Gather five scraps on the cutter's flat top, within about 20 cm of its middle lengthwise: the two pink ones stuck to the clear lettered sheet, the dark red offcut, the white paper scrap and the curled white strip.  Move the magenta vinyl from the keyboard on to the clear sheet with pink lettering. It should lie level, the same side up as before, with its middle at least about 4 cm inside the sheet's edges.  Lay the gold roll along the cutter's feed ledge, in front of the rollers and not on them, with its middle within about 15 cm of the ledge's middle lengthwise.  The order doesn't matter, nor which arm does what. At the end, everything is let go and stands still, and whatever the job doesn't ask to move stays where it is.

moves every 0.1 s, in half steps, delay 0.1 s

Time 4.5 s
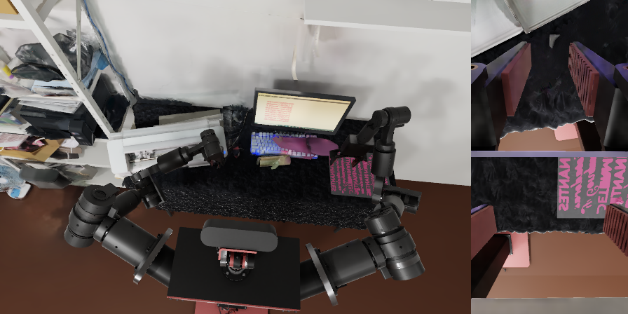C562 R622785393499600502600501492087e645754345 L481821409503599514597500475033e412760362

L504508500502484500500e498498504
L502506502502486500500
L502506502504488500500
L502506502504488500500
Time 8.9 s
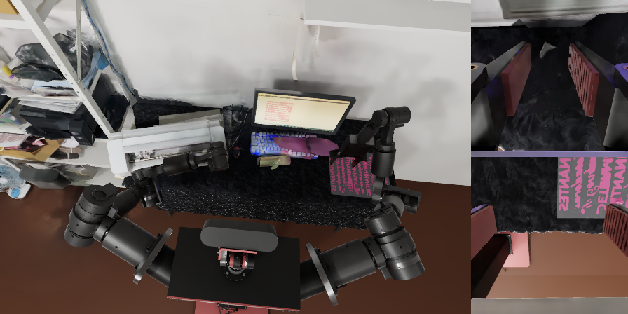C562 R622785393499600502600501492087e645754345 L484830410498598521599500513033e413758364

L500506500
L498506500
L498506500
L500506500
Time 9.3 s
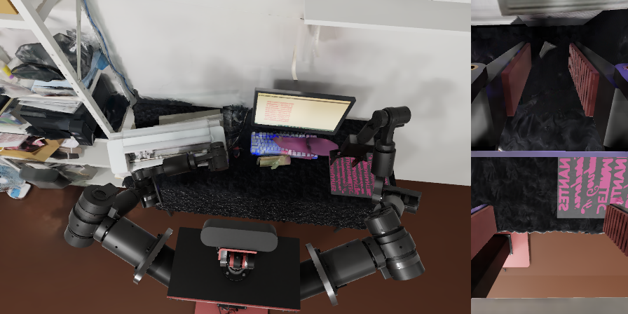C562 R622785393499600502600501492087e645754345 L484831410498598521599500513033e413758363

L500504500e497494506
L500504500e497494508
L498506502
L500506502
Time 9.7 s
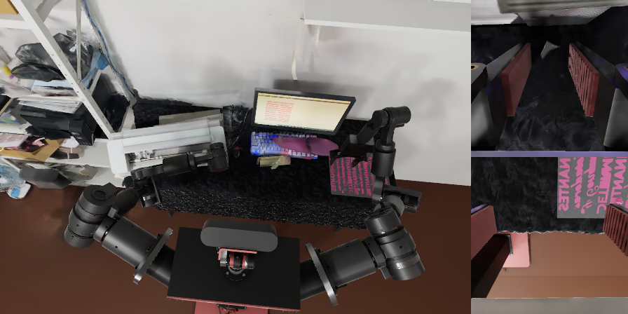C562 R622785393499600502600501492087e645754345 L483832410497598521599500512033e412758364

L500506500
L500504500
L500504500
L500506500
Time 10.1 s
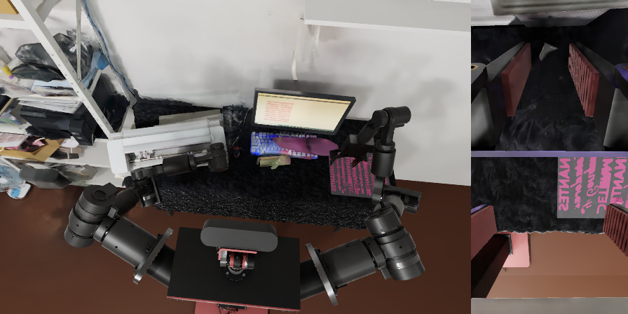C562 R622785393499600502600501492087e645754345 L484833411498598522599500513033e412758364

L500506500
L500506500
L500506500
L500504500
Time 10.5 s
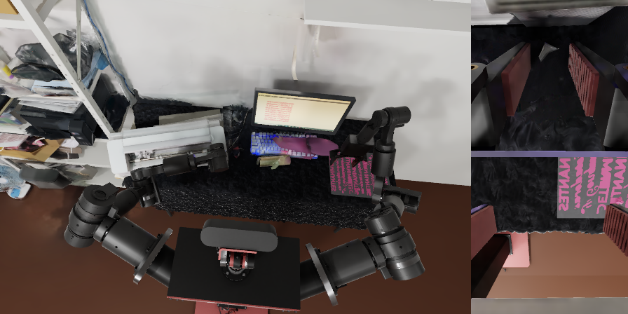C562 R622785393499600502600501492087e645754345 L483834411498598521599500513033e412758364

L500504500
L500500500
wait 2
L500498498
L498496498
hold
L500500500500500500495
L500500500500500500495
L500502500500500500492
L500500500500500500492
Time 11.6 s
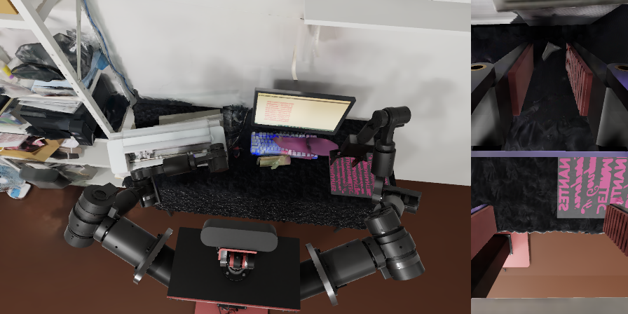C562 R622785393499600502600501492087e645754345 L483834411497598521599500513027e412758364

L502500500500500500492
L502500500500500500492
L500500500500500500492
L500500500500500500493
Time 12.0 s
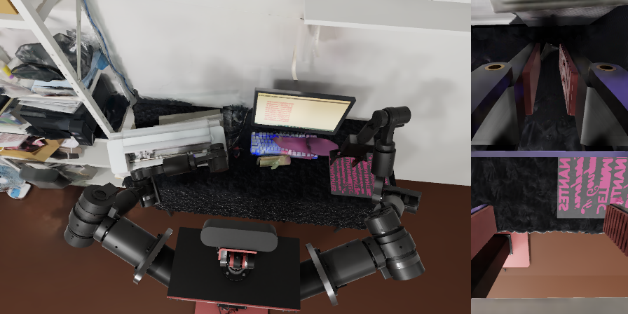C562 R622785393499600502600501492087e645754345 L483834411497598521599500513016e412758364

L500500500500500500494
L500500500500500500495
L500500500500500500495
L500500500500500500506
hold
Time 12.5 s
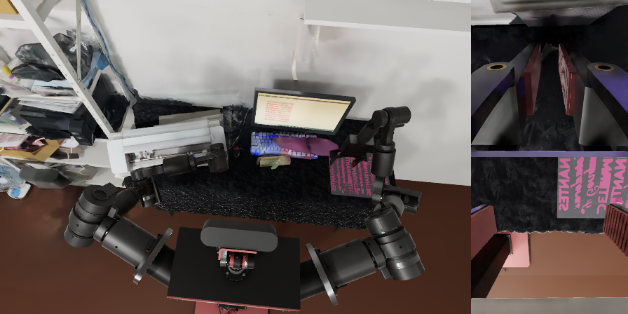C562 R622785393499600502600501492087e645754345 L483834411497598521599500513015e412758364

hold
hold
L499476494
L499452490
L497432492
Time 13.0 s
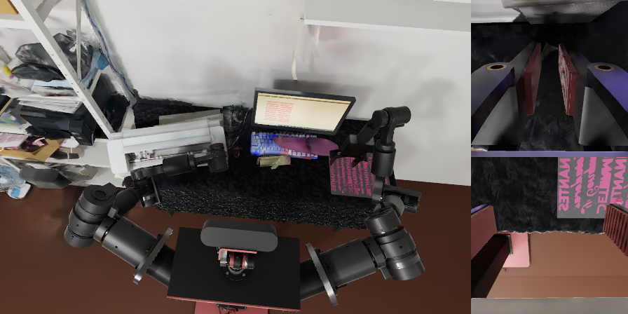C562 R622785393499600502600501492087e645754345 L483831410497598521599500513015e412758364

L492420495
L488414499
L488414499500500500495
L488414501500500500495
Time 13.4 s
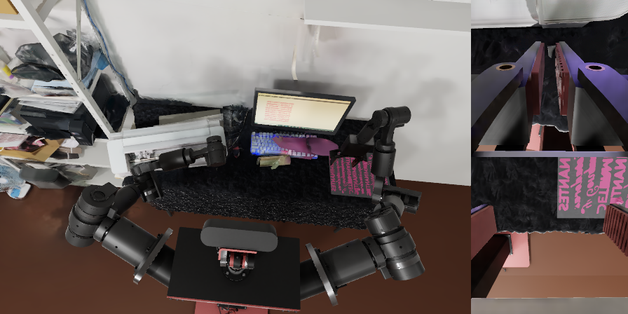C562 R622785393499600502600501492087e645754345 L481815408497598521599501513008e412754368

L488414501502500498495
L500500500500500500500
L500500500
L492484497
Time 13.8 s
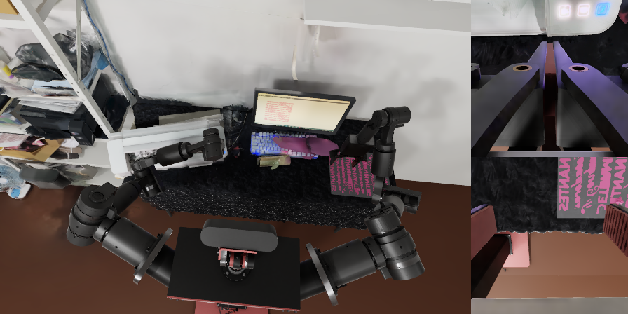C562 R622785393499600502600501492087e645754345 L479805408497598521599500513000e413751371

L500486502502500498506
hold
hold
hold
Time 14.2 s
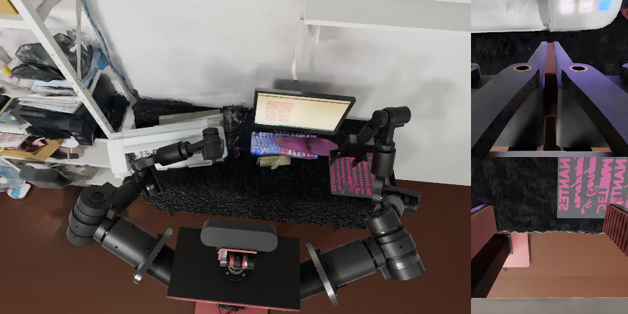C562 R622785393499600502600501492087e645754345 L479803408497598521599500513000e413751371

hold
L502512500500504500526
L504524500500510500526
L502528498500512500520
L500518498
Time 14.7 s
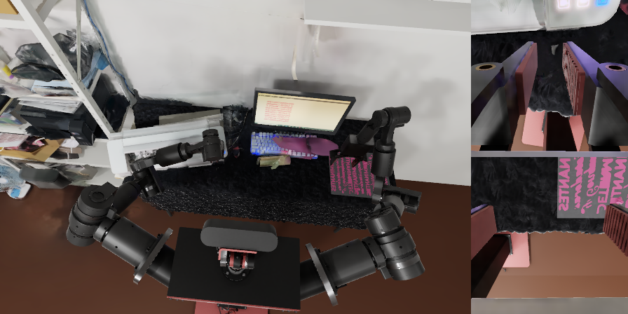C562 R622785393499600502600501492087e645754345 L480807408499598521600500507025e412752370

L500518498500506500500
L504524498500510500500
L502528498500510500500
L502528498500510500500
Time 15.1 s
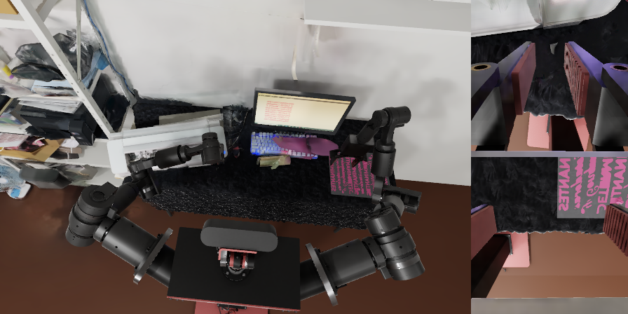C562 R622785393499600502600501492087e645754345 L480811408500598521600500502025e410753369

L502528498500510500500
L502526498500508500500
L502524500500508500500
L502522500500508500500
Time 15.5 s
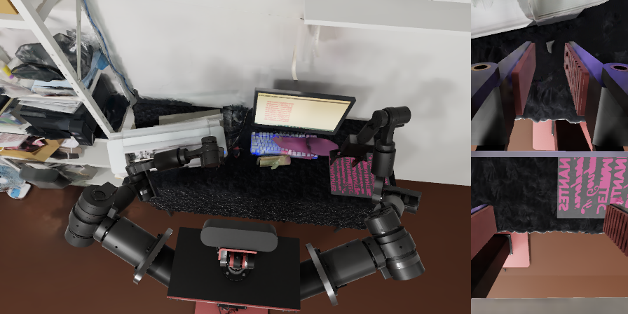C562 R622785393499600502600501492087e645754345 L481816407502598521600499494025e408755368

L500522500
L500520500500504500500
L500518500500506500500
L502516500
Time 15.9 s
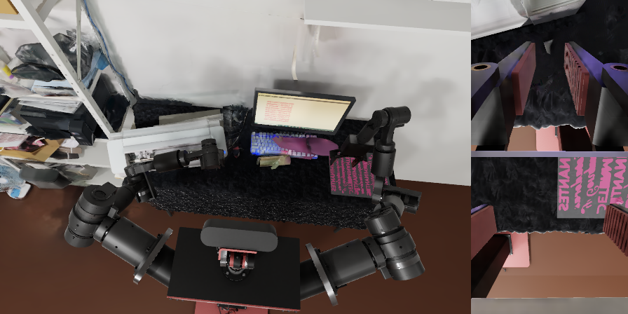C562 R622785393499600502600501492087e645754345 L482821407503598521599499490025e406756367

L502516500500504500500
L500514500
L500512500500504500500
L500510500
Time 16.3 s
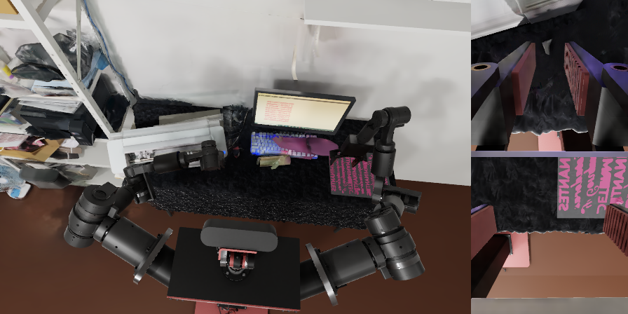C562 R622785393499600502600501492087e645754345 L482823407504598521599499487025e405756366

L500510500
L500508502
L500508502
L500508500
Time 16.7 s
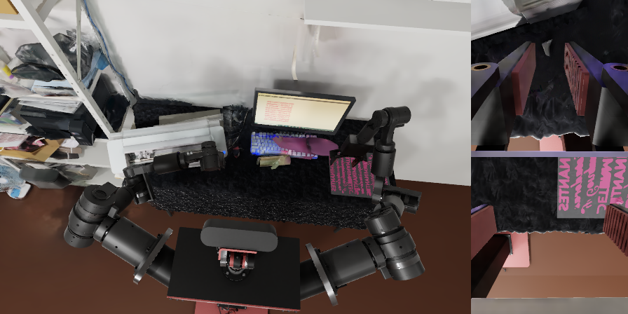C562 R622785393499600502600501492087e645754345 L482825408504598521599499487025e405757366

L500506500
L500504502
L502504502
L500506500
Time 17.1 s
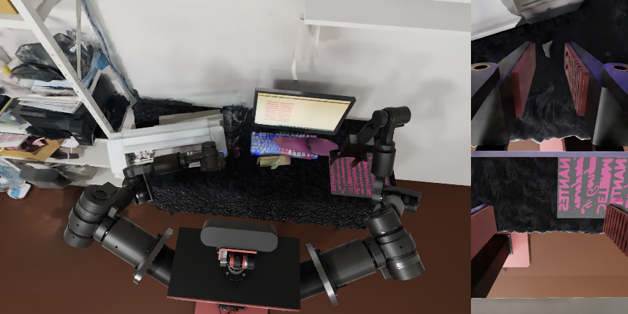C562 R622785393499600502600501492087e645754345 L482826408504598521599499487025e404757366

L500506500
L500506500
L500504500
L500504500
